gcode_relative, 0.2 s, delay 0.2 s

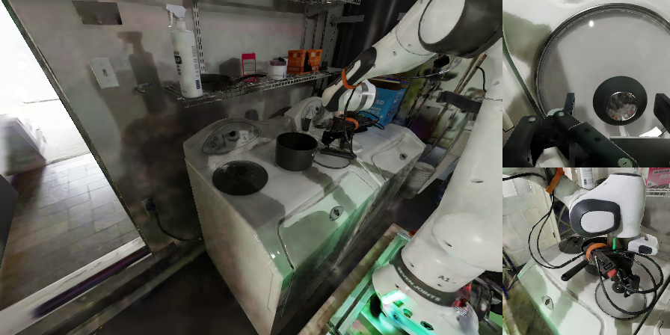R 464 -316 51, -2 -2 -100, 36 93 -3, 79. Camera 78 476 493, 65 -49 -58, -59 -81 1

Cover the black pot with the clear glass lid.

G91 G1 X0.0 Y0.0 Z0.0 A0.0 B0.0 C0.0 S79.5
